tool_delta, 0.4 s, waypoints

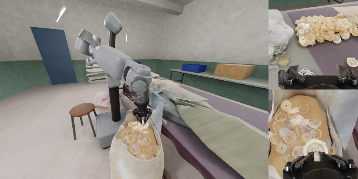R 55 361 368, 12 97 21, 99 -11 -7, 10. L -157 243 1526, 81 59 -3, -1 -4 -100, 88. Camera 471, 0 37 93, 100 -1 0

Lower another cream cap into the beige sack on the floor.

R473502639500500500495
